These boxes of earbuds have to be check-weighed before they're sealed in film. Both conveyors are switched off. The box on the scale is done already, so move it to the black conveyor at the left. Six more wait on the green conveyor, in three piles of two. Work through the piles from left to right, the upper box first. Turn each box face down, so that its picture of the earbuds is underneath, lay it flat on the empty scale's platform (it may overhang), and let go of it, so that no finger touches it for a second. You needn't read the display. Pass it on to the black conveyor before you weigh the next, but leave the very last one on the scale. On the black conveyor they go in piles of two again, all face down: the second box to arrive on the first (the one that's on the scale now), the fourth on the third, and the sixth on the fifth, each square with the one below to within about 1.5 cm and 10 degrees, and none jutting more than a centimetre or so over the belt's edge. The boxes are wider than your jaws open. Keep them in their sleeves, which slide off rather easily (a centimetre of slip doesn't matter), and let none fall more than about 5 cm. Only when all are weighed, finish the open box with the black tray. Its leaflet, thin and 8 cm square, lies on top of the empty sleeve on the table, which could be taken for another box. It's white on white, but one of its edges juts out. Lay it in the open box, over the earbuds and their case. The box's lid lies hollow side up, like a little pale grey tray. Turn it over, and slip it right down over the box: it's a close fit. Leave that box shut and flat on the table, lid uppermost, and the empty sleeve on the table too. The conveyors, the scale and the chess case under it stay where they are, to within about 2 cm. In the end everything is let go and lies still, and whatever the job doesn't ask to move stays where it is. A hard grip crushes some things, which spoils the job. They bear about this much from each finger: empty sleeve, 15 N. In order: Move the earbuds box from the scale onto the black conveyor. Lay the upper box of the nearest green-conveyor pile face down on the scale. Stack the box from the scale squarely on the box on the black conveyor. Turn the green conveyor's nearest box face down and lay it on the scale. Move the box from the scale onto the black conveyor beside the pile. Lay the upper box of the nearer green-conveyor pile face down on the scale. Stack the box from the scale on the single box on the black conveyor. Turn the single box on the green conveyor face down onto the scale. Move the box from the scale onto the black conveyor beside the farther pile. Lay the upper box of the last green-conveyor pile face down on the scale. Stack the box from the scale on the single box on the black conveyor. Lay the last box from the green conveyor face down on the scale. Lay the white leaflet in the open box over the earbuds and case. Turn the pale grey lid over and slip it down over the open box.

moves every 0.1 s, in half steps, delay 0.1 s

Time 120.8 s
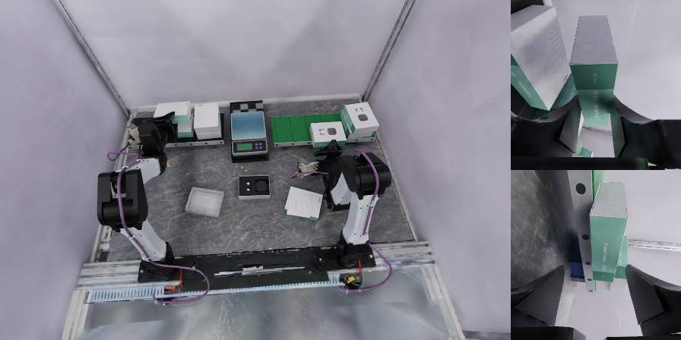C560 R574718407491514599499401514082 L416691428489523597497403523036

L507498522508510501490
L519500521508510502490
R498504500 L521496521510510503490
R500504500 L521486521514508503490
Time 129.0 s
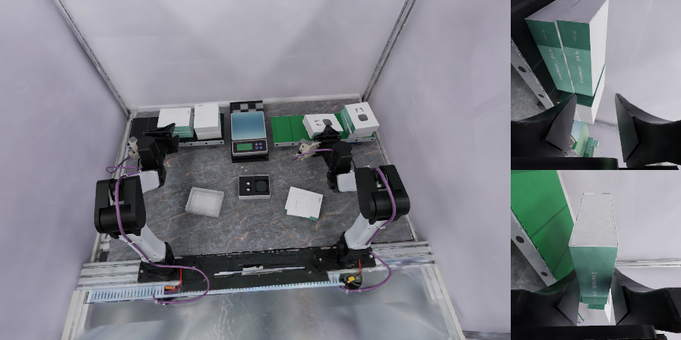C560 R564701416470514594519404520036 L421697414494525597497403525052

R400442494502468530490 L565506454506502502500
R416440495506472524490 L556510469
R420436495506474524490 L558504478510496501506
R424434495508474525490 L553490483516494501506
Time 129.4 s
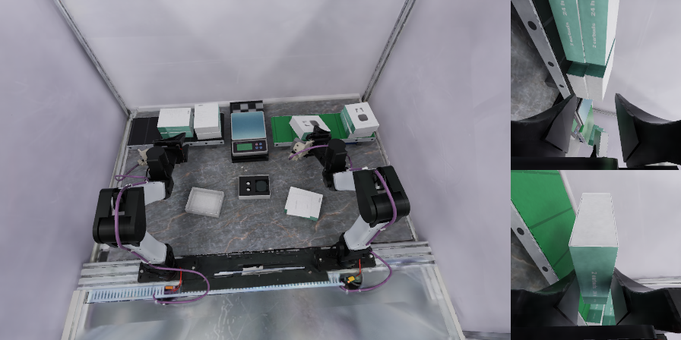C560 R552700416457514589528408528036 L432701407499526596499404526054

R424432495508476525490 L557488482516492501505
R418430495508474527490 L565496480516494501500
R418432495508472527490 L561502480516492499500
R424436495508474527490 L559508482514492499500
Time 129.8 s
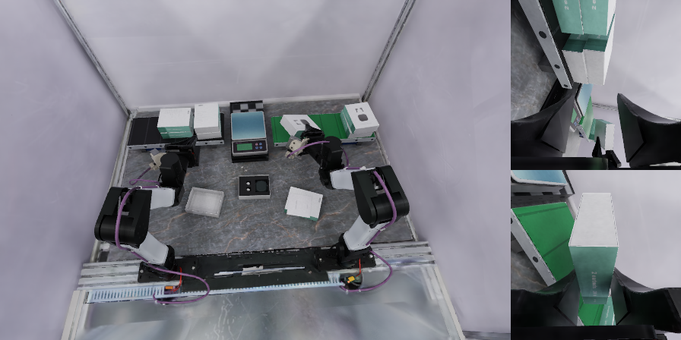C560 R544698415448512585534412533036 L443701404501520598499402520058

R444444496491482544490 L561518480512490499500
R462454498472490562490 L561516480512490499500
R476460498457496577490 L563516480514490499500
R484464499449500585490 L563518480512490499506
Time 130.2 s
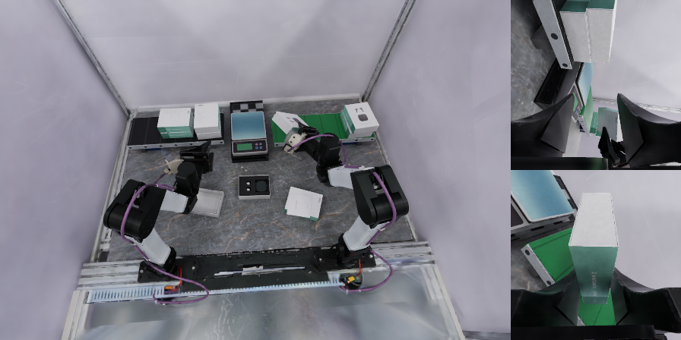C560 R536695415440508580552428546036 L458705399503515599499401515058

R488464497444500589490 L563518480512488499506
R496462500444502591490 L563516480512488499505
R498458500462502570490 L539508488510488499500
R494458500451502583490 L510498499508488499500
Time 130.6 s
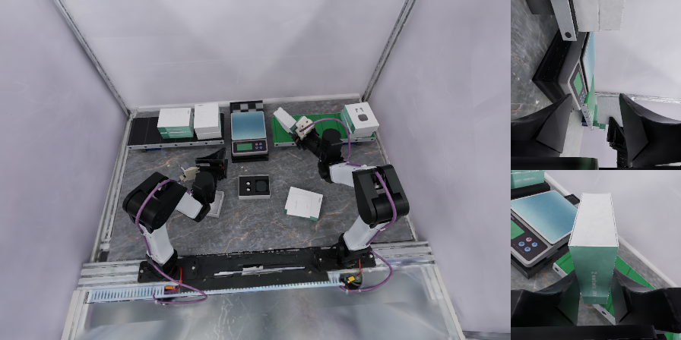C560 R535695415440508579573464559036 L470709394504512599500401512064

R490462497438502598490 L489486509508488499500
R492462499422504617490 L487486511506490498500
R494466502412504629490 L489494511504492500500
R492472501405504634490 L491498509502492502500
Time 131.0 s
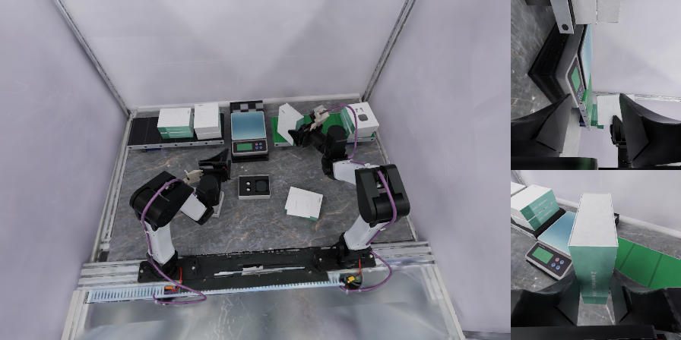C560 R536694414440507580578528556036 L471708394502508600498400508064

R490472499405502638490 L493502510500494502500
R462466506427500606490 L495504510
R433458514451498571490 L498502508
R423454519475496541490 L499500508
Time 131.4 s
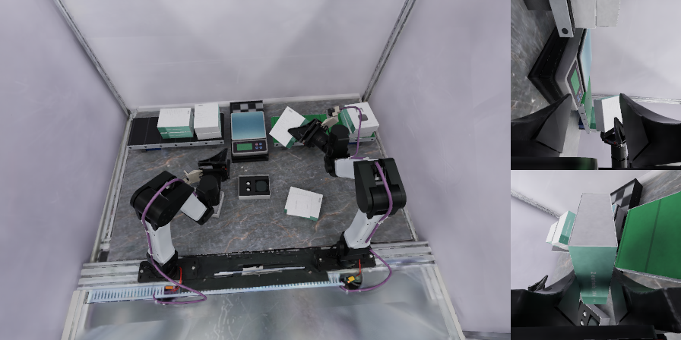C560 R534697415440511579549583525036 L471708394500508600498400508064

R409458518482488525490 L500502504
R405476516481484517490 L500502504
R417492517481486511490 L500506502
R415498517479482509490 L500506500
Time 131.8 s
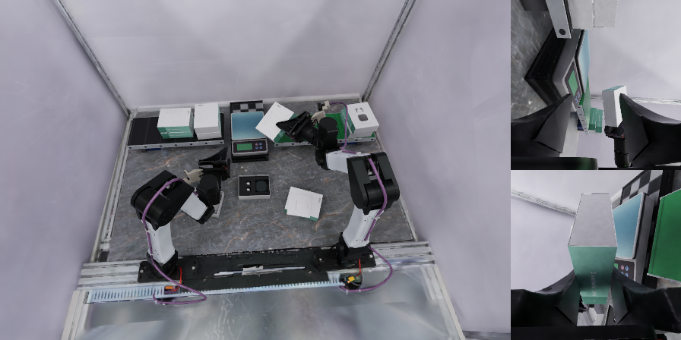C560 R520693418433512573538591519036 L471707395499507600498400507064

R411498514479480509490 L500506500
R417492515481480509490 L500504498
R415498515479476511490
R419502509477474511490
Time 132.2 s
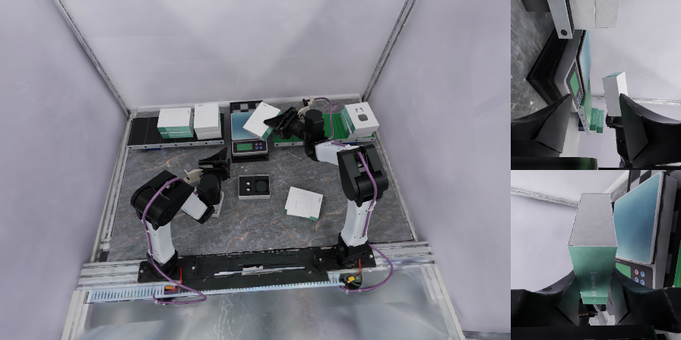C560 R508695422427518566533594511036 L470708395499508600498400508064

R434502506481476509490
R448512497481474509490
R459516489481474509490
R463514490483474511490
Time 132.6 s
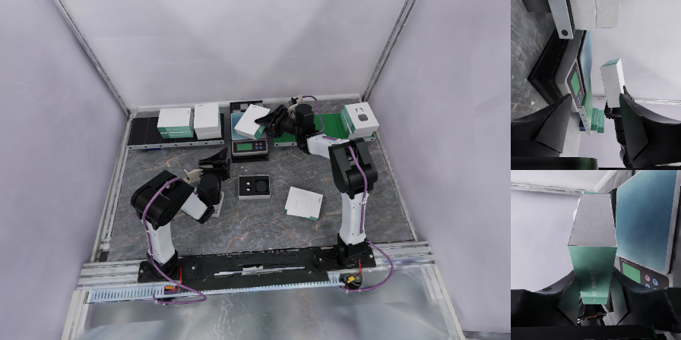C560 R501699424421522556528596501036 L470708395499508600499400508064

R471512490485476509490
R477506487489478509490
R483500487496480508490
R487496489498482508490
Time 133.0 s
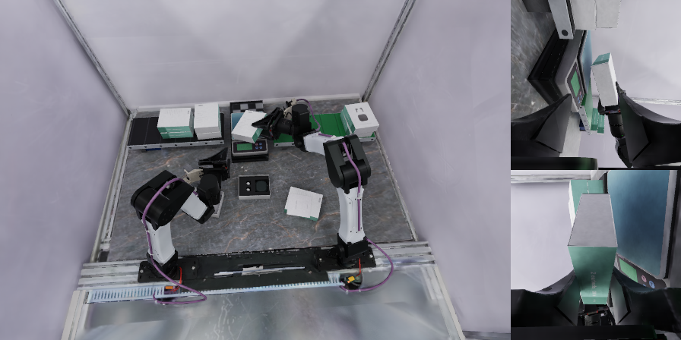C560 R498704423416525548525597493036 L470708395499508600499400508064

R487496491498482508490
R487496491498484506490
R489494491500484506490
R492490494502488504490
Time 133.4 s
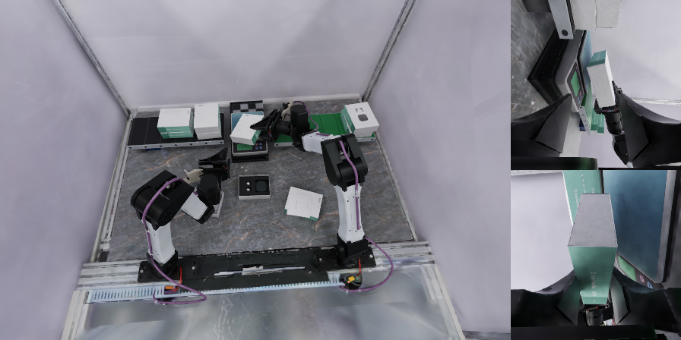C560 R497707422413525542523597490036 L470708395499508600499400508064

R494486494504490504490
R496482496506492504490
R496482498506494502490
R496482498508494502490
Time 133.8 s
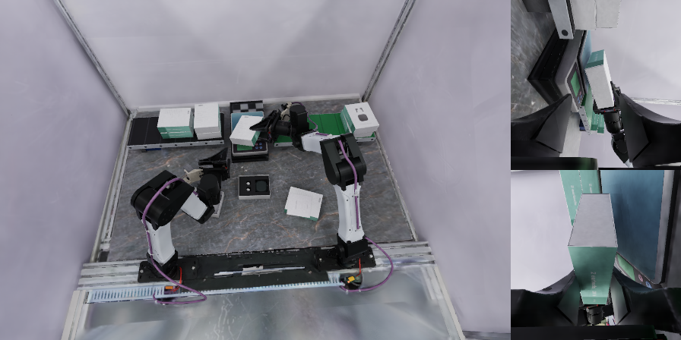C560 R496707422412525540523597489036 L470708395499508600499400508064

R496482500508494502490
R498484500508496502490
R498488500506496502490
R500492500
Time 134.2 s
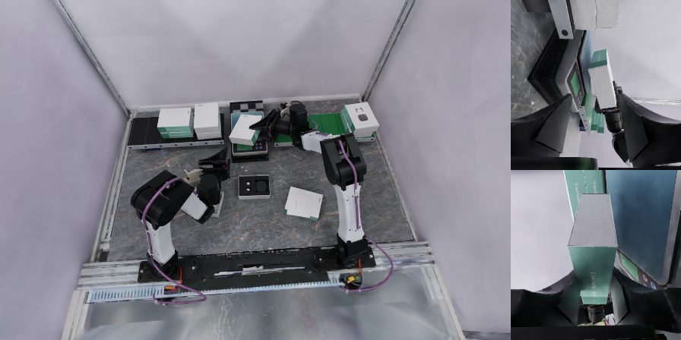C560 R496705422411524538522597490036 L470708395499508600499400508064

R500494500
R502496502
R502496502
R502498502
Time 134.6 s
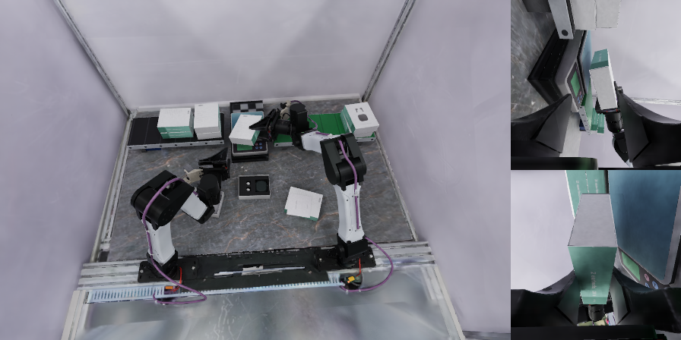C560 R496705421410523538521597491036 L470708395499508600499400508064

hold
hold
hold
hold
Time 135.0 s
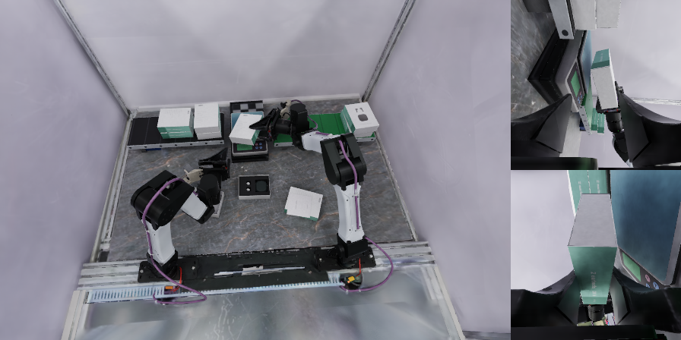C560 R496705422410522538521597492036 L470708395499508600499400508064

hold
R500512500 L500500502
R500522500502502500490
R500532502
R500542500500504502490
R502540498
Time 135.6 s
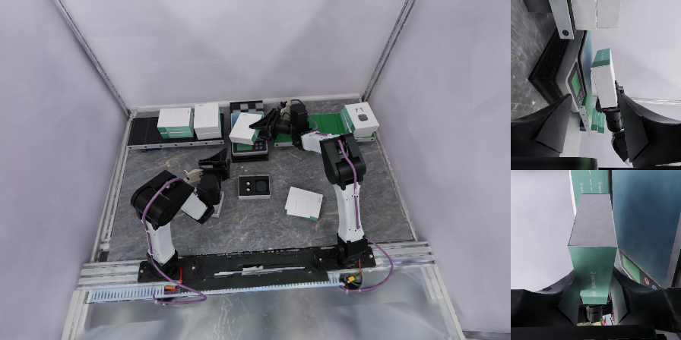C560 R496705422410520539520598495036 L470708395499508600499400508064

R502534496494502500490
R502524496494502500515
R502518496494502500515
R502516496494502500514
